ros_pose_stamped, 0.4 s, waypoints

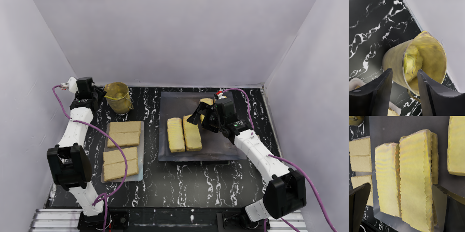R 387 -98 196, 63 45 -64, 1 -82 -57, 88. L 531 378 198, 76 30 -57, 63 -55 55, 36. Camera -82 31 985, 53 -2 -85, 0 -100 3
right_pose: {position: {x: 0.3868, y: -0.0977, z: 0.1958}, orientation: {x: -0.899, y: 0.096, z: -0.318, w: 0.285}}
right_gripper: {position: 0.0884}
left_pose: {position: {x: 0.5313, y: 0.3782, z: 0.1978}, orientation: {x: 0.752, y: 0.468, z: 0.456, w: 0.084}}
left_gripper: {position: 0.0358}

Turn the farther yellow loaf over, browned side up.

right_pose: {position: {x: 0.3873, y: -0.0979, z: 0.1937}, orientation: {x: -0.900, y: 0.099, z: -0.319, w: 0.281}}
left_pose: {position: {x: 0.5315, y: 0.3766, z: 0.1971}, orientation: {x: 0.756, y: 0.466, z: 0.451, w: 0.087}}
left_gripper: {position: 0.0356}
